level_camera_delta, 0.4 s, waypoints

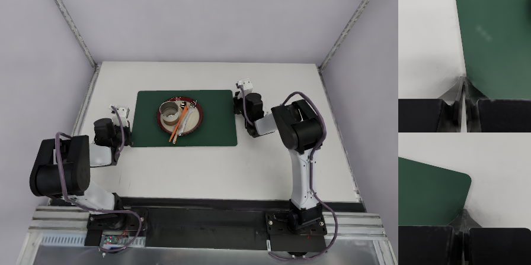R 159 835 637, -28 30 91, 95 0 30, 0. L -298 834 470, 11 54 84, 99 0 -13, 0. Camera 853, 0 87 49, 100 1 0

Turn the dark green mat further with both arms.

R508481497498504498500 L497505498495496499500
